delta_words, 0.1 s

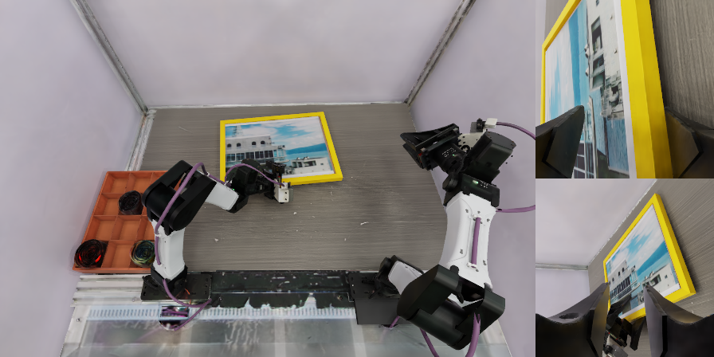R 364 577 444, -20 29 93, 51 85 -16, 34. L 36 816 477, 84 38 38, -2 73 -68, 74. Camera 859, -2 87 50, 100 2 0

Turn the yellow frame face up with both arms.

R right 0 open 1 L left 11 down 5 away 8 tipnear 6 ccw 2 tipleft 1 open 2
